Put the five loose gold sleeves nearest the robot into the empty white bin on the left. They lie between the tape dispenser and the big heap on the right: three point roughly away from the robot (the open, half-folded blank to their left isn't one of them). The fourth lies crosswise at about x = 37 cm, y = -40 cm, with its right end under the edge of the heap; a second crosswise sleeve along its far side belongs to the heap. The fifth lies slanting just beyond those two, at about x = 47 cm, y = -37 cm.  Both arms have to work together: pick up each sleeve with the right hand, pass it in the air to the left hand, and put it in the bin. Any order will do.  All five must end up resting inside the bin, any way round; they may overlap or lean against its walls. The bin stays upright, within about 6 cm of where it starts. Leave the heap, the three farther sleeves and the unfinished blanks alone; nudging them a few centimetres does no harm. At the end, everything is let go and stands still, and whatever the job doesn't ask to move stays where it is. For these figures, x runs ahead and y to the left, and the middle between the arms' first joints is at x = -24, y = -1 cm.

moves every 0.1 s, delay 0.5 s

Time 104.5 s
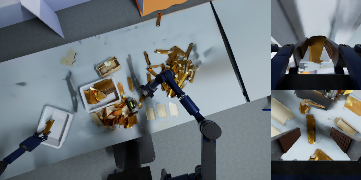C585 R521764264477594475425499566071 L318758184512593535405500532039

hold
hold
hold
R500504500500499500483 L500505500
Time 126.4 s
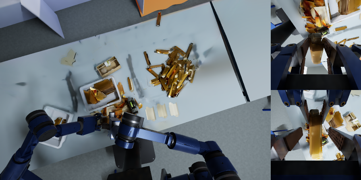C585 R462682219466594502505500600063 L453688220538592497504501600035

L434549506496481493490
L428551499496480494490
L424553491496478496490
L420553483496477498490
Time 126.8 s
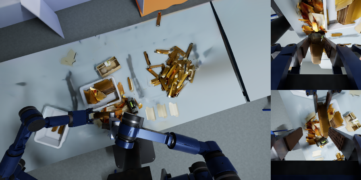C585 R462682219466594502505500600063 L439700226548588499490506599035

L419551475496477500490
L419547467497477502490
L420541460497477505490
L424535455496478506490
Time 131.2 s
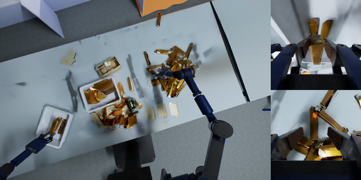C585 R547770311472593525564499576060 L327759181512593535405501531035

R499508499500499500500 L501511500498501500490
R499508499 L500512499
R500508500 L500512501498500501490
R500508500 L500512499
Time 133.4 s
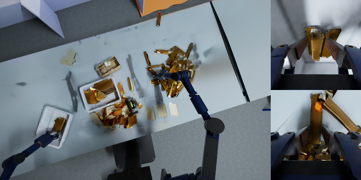C585 R546782311471593524563499578033 L328776180509596525405501531049

R474467472500494500490 L531470529502512499500
R471467469500494500490 L535470527501513499500
R469468468501494501490 L537471525501513499500
R470468469501493500490 L539471523502513499500
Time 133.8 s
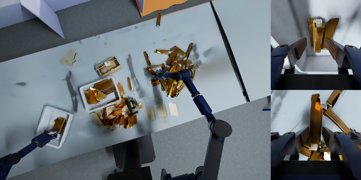C585 R544773309471593523562500579033 L330767184510596525406501533049

R471468469500493500490 L540471521502514499500
R470468468500493500490 L540471519501514499500
R469468468500493500490 L541471517501513499500
R469468468501494500490 L541471516502513499500
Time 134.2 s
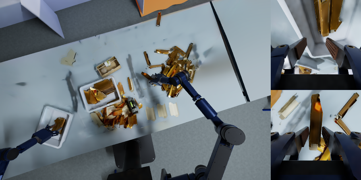C585 R531757294469593520554500584033 L344753196516596523415502552049

R469467469501494500490 L541471515501514499500
R469467468500493501490 L542471514501514499500
R469468468500493501490 L543471513501514499500
R469468467501493500490 L543471512501514499500
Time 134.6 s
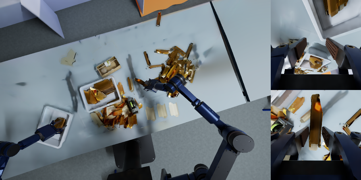C585 R518744280467593517545500589033 L361741204522595520427502568049

R469468467501493500490 L544472511501514499526
R469468468500493500490 L543472510501513499526
R469468468500494500490 L543471509501513499518
R468468467500494500490 L543471508501514499505
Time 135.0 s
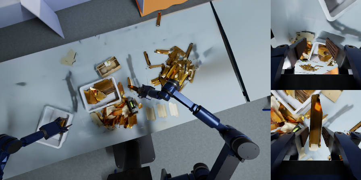C585 R505730267465593514537500593033 L379729210527595516442502582049

R468468467501493500490 L543472508501514499500
R469469467501493500490 L543472507501514499500
R469469467500493500490 L544472506501513499500
R469468467500493500490 L544472506501513499500
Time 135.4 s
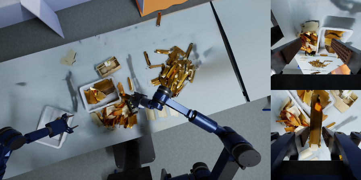C585 R492716252464593510527500596033 L397716214532594511460502592072

R470468468500494500490 L544472505501513499500
R471468470501494501490 L544472504501512500500
R477469476501495500490 L544472502501510500500
R483469482500496500490 L545473501500508499500
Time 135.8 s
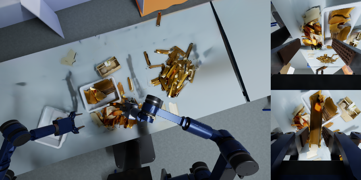C585 R478702237463593507517500598033 L416704218535593505480502598074

R489472488 L540475499500505500500
R494474494 L536477498
R497479498 L529482498
R499485499 L522486498
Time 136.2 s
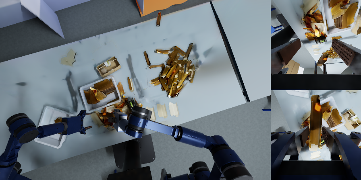C585 R467690226462592504510500600033 L432693220537593500497501600074

R499492499 L511493499
R499498500 L503499500
hold
hold
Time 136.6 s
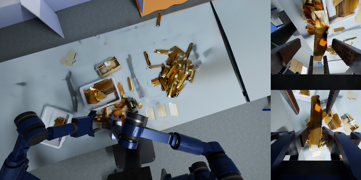C585 R462677220462592502506500600033 L451681219537593498505501600074

L500500500500501500460
L500500500500501500460
L500500500500500500460
L500500500500500500460
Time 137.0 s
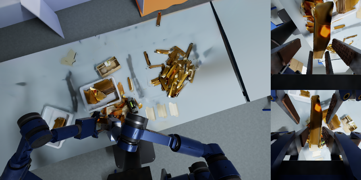C585 R462674220462592502506500600033 L455678219537593498505500600074

L500500499500500500470
L500500499500500500470
L500500499500500500470
hold
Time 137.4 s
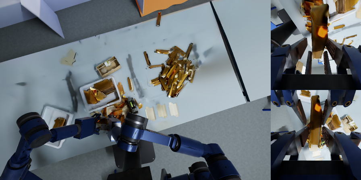C585 R462674219462593501505500600033 L455678220537593498505500600039

hold
hold
hold
R500499501500500500532
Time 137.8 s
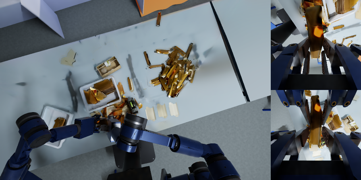C585 R462674219463593501504500600033 L455678220537593499505500600032

R500499501500500500532
R500500501500500500528
R500500500500500500509
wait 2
L498501502500500499490
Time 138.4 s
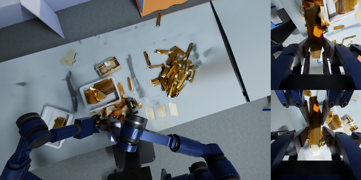C585 R462674219462593501504500600045 L455678219537593498504500600031

L492507506499498497490
L483515512498495496490
L474522516497493494490
L466530519497490493490
L456537520496487492490
